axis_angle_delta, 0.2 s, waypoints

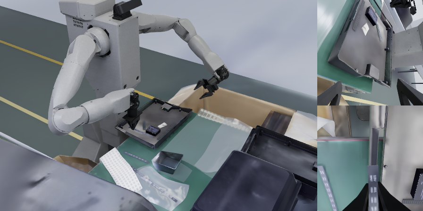R 242 -140 95, 1 -2 -100, -1 100 -2, 11. L 412 332 137, -40 -83 -40, -56 -13 82, 71. Camera 1219 -1352 1309, -45 69 -56, 83 55 0

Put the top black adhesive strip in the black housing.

right position: -1.4 3.4 -1.1; rotation: 0.70 0.46 -0.55 1.6; gripper: 0.8
left position: 0.0 0.0 0.0; gripper: 7.2
